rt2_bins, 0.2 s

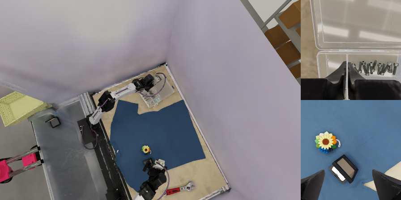R 330 -159 140, 39 51 -77, 73 -68 -9, 89. L 554 407 40, 54 9 -84, 15 -99 -1, 2. Camera 385 24 1313, 10 21 -97, 91 -41 0

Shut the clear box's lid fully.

0 128 128 128 128 128 128 0 128 128 128 128 128 128 209
